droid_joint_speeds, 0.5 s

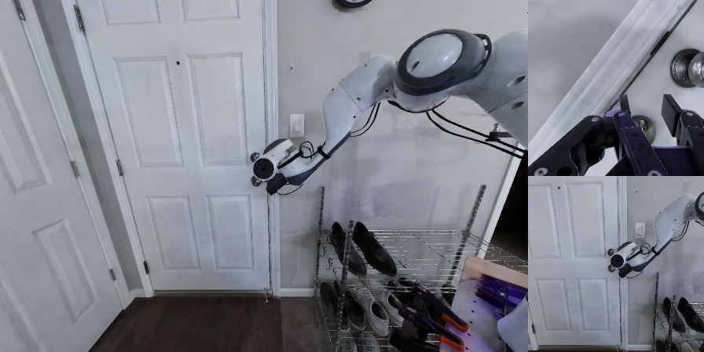R joints 0 39 18 -91 -111 120 89, 829 44 271, 75 -62 -23, 38 69 -61, 35. Camera 144 553 473, 79 -55 -27, -58 -81 -4

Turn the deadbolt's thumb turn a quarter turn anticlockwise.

[0.12, 0.24, -0.12, 0.27, -0.36, -0.13, 0.22, 0.60]
